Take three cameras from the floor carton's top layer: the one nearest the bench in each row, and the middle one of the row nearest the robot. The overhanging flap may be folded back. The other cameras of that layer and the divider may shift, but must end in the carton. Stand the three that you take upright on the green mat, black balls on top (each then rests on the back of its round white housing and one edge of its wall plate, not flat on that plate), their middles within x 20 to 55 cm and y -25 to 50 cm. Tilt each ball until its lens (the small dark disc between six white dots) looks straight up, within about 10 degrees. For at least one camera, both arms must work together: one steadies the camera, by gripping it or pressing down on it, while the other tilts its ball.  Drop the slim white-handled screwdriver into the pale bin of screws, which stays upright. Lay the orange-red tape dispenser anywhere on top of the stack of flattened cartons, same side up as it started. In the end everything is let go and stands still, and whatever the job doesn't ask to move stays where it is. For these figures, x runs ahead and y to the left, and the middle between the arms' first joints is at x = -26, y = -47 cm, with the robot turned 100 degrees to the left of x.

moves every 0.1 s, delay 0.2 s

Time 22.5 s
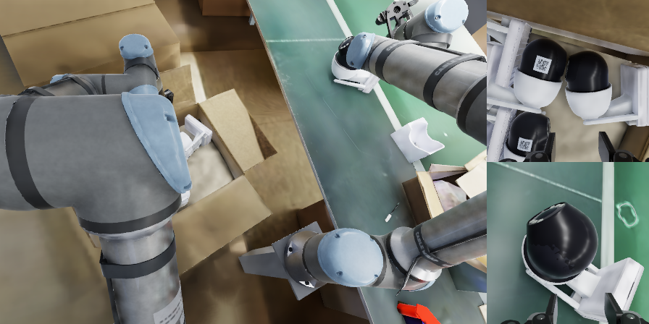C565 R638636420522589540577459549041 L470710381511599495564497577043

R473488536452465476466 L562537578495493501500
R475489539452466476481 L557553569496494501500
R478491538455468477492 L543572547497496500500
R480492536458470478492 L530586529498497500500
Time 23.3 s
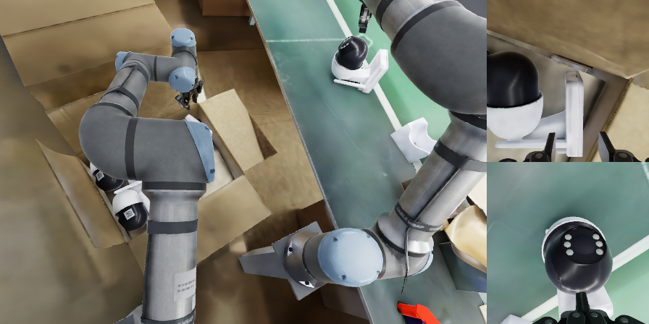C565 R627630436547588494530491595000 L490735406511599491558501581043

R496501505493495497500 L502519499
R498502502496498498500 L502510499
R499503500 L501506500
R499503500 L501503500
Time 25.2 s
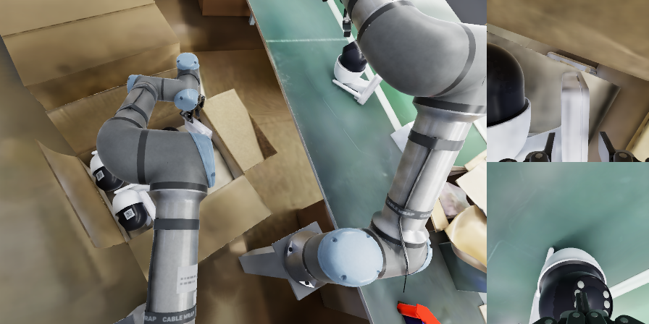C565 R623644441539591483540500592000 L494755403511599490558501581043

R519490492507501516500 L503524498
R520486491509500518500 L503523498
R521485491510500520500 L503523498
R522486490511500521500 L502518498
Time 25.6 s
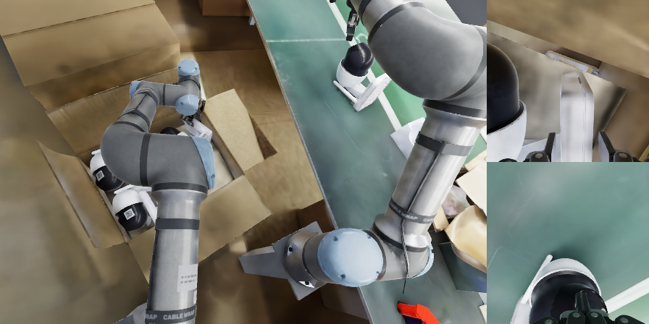C565 R627644439529595486541501591000 L495760403511599490558501581043

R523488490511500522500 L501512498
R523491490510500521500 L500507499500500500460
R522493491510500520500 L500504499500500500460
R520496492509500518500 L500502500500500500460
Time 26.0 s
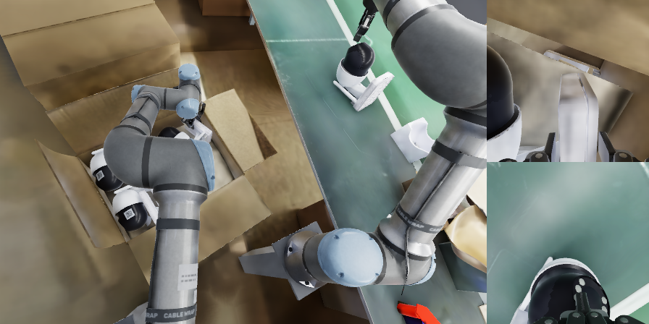C565 R632642436509599495542501591000 L495764402511599490558501581043

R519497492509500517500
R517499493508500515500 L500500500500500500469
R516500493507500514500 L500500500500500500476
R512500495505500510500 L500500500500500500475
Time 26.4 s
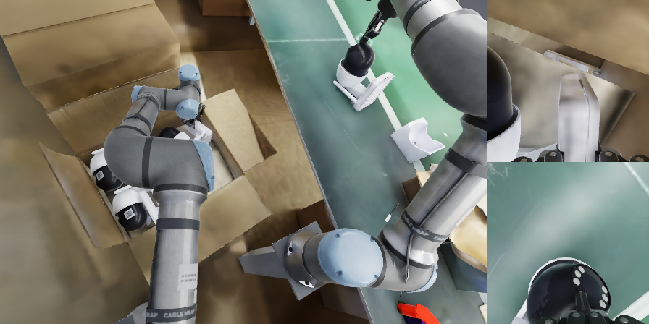C565 R636641435496600501542501591000 L495765402512599490558501582025

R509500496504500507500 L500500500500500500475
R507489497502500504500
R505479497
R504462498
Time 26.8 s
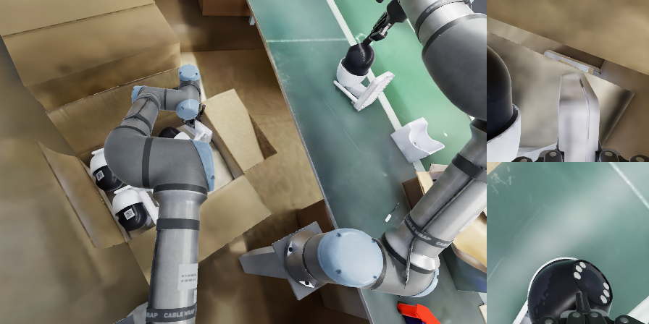C565 R638641434488599506542500591000 L495765402512599490558501582025

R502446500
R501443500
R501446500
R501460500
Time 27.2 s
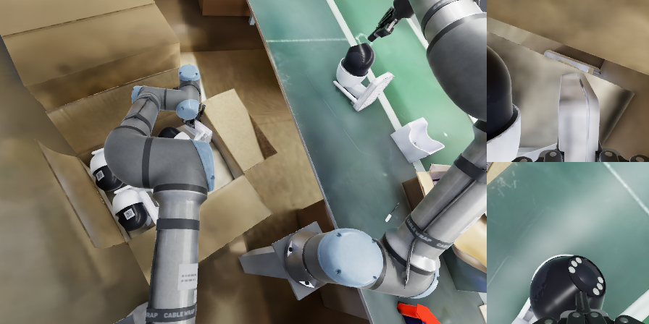C565 R639633434487599505542501591000 L495765402512599490558501582025

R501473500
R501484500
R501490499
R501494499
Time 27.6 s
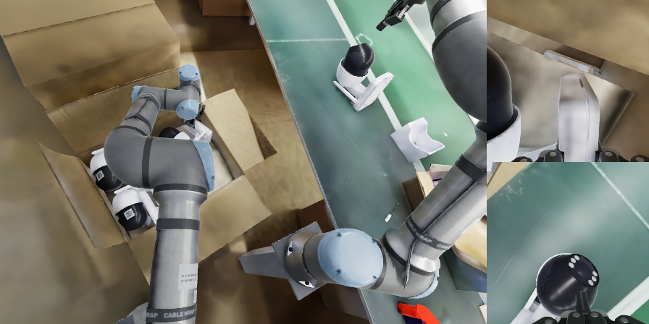C565 R639624434487599505542501591000 L495765402512599490558501582025

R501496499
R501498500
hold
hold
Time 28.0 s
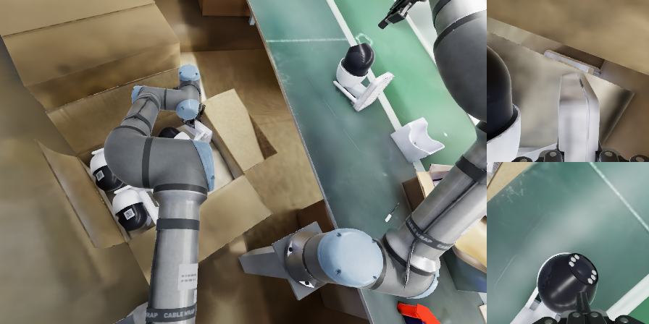C565 R639622433487599506542500591000 L495765402512599490558501582025

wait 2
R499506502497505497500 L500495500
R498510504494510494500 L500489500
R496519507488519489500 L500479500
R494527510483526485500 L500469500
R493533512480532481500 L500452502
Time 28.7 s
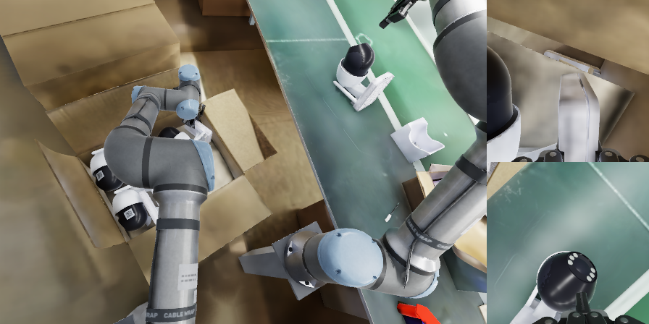C565 R639623434490599504546501589000 L495764402512599490558502582025

R492536513478535479500 L500438502
R491538514477537477500 L500422502
R490539514476538477500 L500409502
R490537513477537478500 L502400501501501500490
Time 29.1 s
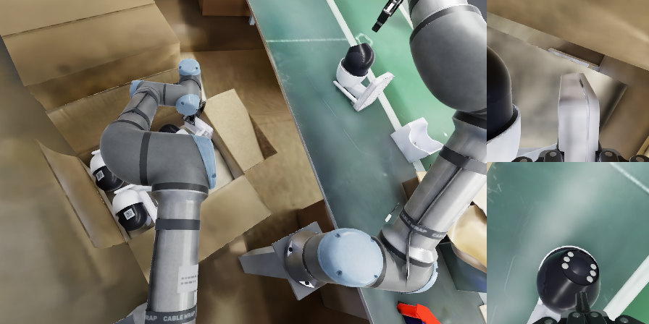C565 R637632437506599485572506570000 L495751402512599490558502582025

R490536511479535479500 L504395501503502500490
R494530503485527484500 L511391501507505501490
R498526495490519489500 L517389501512507501490
R502519488497511495500 L527388501518511502490
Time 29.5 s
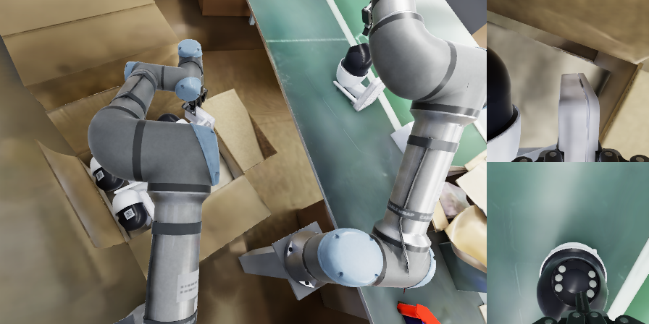C565 R636639440515593466589503545000 L496727402511599492559500581025

R504514485502506499500 L535388502524514502490
R506506483508503502500 L542388502527517502490
R507497481513502505500 L546388502530519502490
R508493479517501507500 L548388502531520503490
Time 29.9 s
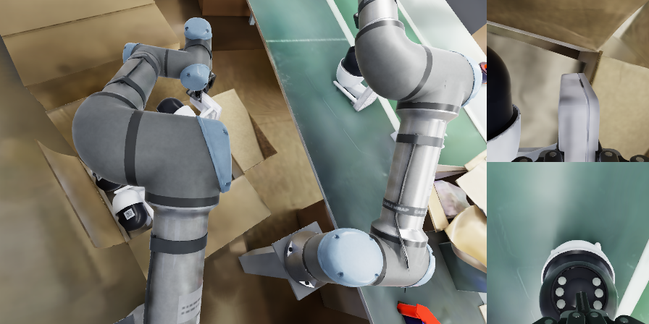C565 R636643438515592464592500539000 L503705402510599505566490574025

R508492478520500508500 L549388502532520503490
R509493476522500509500 L551388501533520503490
R509495476524500509500 L553389501534520503490
R508497477522500509500 L558398501535521503490
